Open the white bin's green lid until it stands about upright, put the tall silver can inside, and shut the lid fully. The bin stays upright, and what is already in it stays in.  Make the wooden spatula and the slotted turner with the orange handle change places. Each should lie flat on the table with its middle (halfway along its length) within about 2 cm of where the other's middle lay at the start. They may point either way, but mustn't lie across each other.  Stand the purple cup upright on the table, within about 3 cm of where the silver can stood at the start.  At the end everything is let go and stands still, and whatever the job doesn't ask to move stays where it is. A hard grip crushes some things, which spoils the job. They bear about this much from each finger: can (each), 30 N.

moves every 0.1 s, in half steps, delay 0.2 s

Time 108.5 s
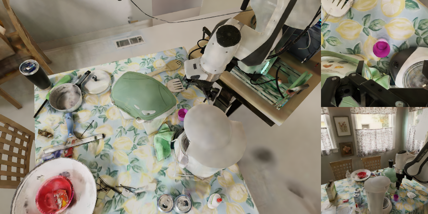C562 R539691365489599503578510439088e606549423

R520496514
R516498512
R511494509
R507492505
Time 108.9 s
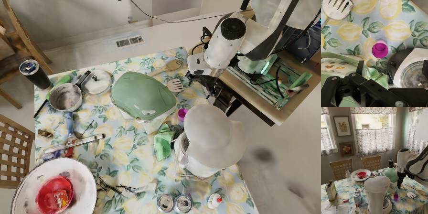C562 R541689366490599503578510439088e610548428

R504492503
R502494502
hold
hold
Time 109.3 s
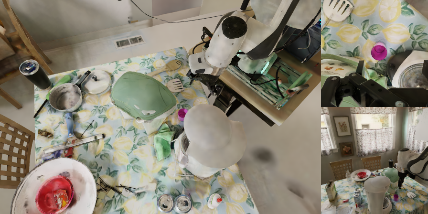C562 R542688367490599503579510440088e611548429

hold
hold
hold
hold
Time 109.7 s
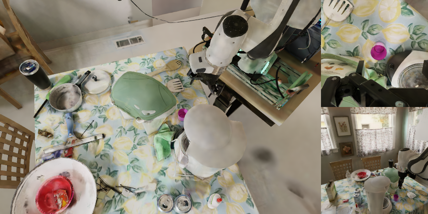C562 R543688367490599503580509440088e612548430

hold
hold
hold
hold
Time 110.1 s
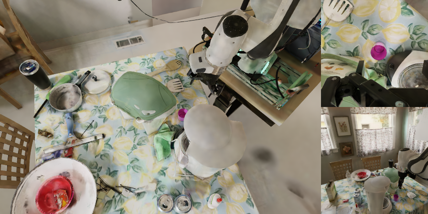C562 R543688367490599503580509440088e612548430

hold
hold
hold
hold
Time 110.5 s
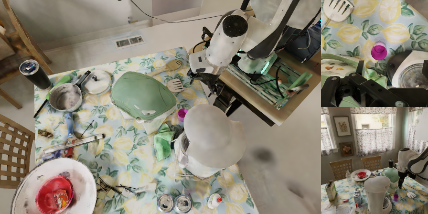C562 R542688368490599503579509440088e612548430

hold
hold
hold
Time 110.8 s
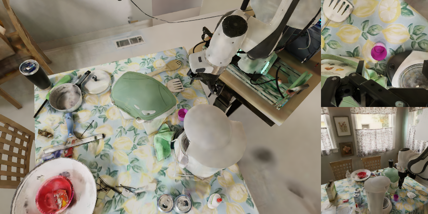C562 R542688368491600503579509440088e612548430

R498500496
R498500496
R498500496
done
